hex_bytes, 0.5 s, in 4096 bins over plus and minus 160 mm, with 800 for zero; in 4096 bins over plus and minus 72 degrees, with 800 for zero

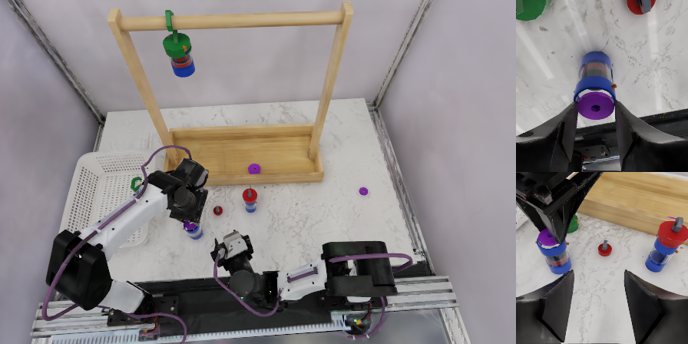R -103 828 264, -43 9 90, 90 -2 44, 53. L -218 865 333, 4 98 19, 98 0 -22, 38. Camera 965, -1 87 50, 100 1 0

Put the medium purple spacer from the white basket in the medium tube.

8008008008008008005F07F87FE8188037F3802603
